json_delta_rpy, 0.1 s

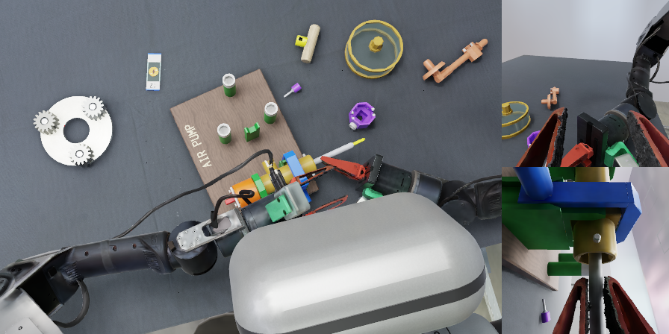R 307 -108 80, 56 83 1, -1 0 100, 9. L 249 -77 202, 17 -99 -1, -99 -17 -1, 42. Camera 166 75 1037, 17 -5 -98, -26 -96 0

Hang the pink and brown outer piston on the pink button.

{"right": {"position": {"x": -0.2, "y": 1.0, "z": 0.0}, "grip": 0.00}, "left": {"grip": 0.46}}
